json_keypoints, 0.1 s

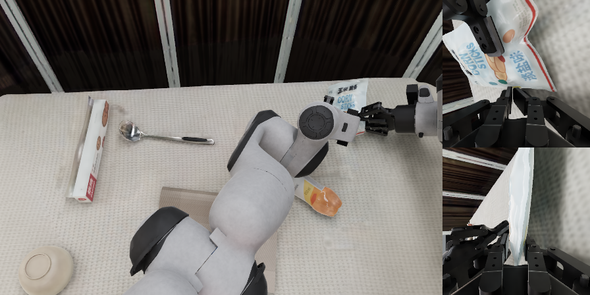R 689 -397 44, 35 81 -47, -9 -47 -88, 21. L 713 -321 25, 55 -34 -76, -70 29 -65, 7. Camera 123 5 878, 51 -3 -86, -5 -100 0
{"right": {"points": [646.6, -493.7, 100.6, 690.7, -386.9, 62.2, 686.9, -406.3, 25.9]}, "left": {"points": [646.6, -280.2, 115.8, 703.6, -317.3, 16.0, 722.6, -325.2, 33.5]}}

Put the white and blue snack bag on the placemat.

{"right": {"points": [646.6, -491.8, 103.6, 690.4, -386.3, 62.6, 687.1, -403.2, 31.2]}, "left": {"points": [646.5, -279.2, 115.5, 703.3, -316.4, 15.6, 722.3, -324.3, 33.0]}}
